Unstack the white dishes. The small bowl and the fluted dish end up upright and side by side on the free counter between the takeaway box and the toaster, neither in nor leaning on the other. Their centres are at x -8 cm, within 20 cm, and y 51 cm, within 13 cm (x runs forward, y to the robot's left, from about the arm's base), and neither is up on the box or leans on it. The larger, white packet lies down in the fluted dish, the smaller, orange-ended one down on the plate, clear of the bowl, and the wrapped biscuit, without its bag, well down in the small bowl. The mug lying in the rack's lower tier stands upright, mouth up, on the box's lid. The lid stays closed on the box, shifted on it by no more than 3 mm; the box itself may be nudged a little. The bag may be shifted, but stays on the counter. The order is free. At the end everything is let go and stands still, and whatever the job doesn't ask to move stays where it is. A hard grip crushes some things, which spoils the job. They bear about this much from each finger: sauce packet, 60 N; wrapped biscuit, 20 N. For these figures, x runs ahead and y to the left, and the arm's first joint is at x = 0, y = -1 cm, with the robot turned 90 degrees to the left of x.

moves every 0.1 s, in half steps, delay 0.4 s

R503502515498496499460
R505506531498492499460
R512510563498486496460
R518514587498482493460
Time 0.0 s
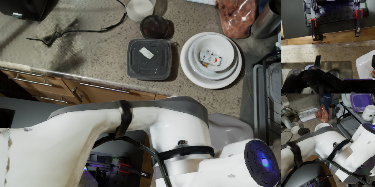C573 R519689242470594483525525594088e425588249

R527520628498476490461
R531526656496470489472
R537528677496466489481
R539528687496464489491
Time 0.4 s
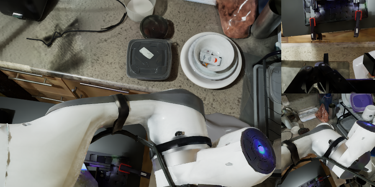C573 R519690248472594480518526595054e426587249

R541530691498464490500
R543530693497464492500
R545530692497464492500
R550532691495464493500
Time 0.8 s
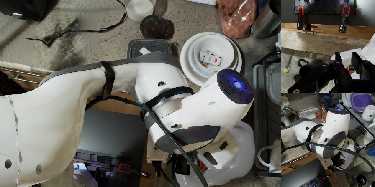C573 R522693268481594473504528596026e429586250

R553534693495464493500
R553536696497464492500
R552536700498464493500
R549538703500464494500
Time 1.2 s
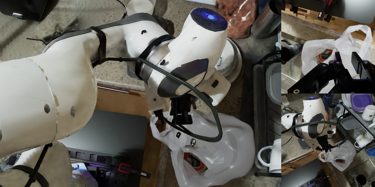C573 R527697299495594467483532593026e444584253

R548540705498464496500
R546538701495466496500
R544538697493466496500
R546538695491468495500
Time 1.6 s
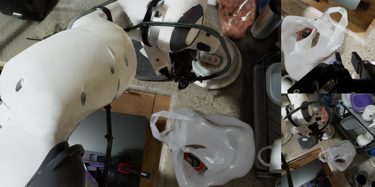C573 R532701326509593465465536587026e466587260

R548542689491468492500
R549546685491468492500
R555566645490474494500
R560586608490478497500
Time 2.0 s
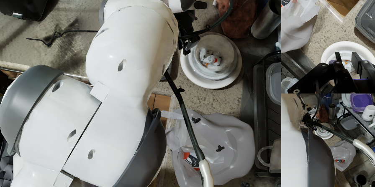C573 R537706354521592467449539576026e486598271

R559588554491486498500
R554580514494492500500
R540548500494496500500
R527518502
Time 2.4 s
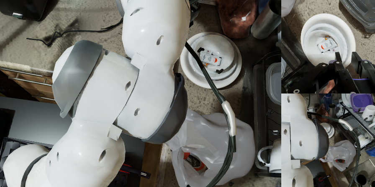C573 R542714378531590469440543567026e496613286

R519498509
R513492509
R512494508
R509496505
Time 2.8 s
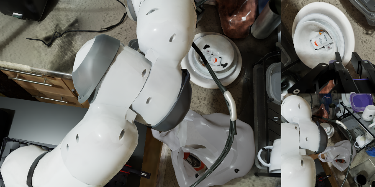C573 R547725379531589467438545564026e499621292

R506500502
R504502501
R503504500
hold
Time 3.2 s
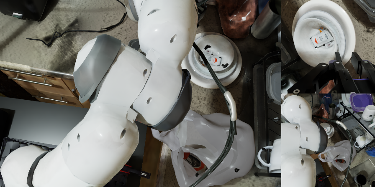C573 R548724380531589467438545564026e499622292

hold
hold
hold
hold
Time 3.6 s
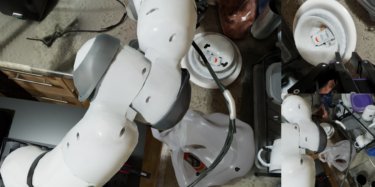C573 R549724380532589467437546563026e499622293

hold
R510520488
R525542477
R538568465
R545588460
R537588460
R526578467
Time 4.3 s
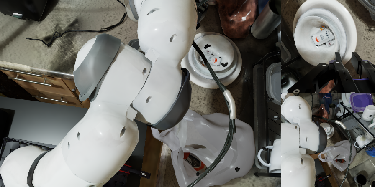C573 R550725379532589466438546563026e500623293

R512554476
R504536483
R498518490
R494508492
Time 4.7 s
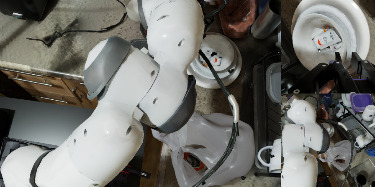C573 R557737374532588466438547563026e503627293

R492504493
R494502492
R494502492
R494502492
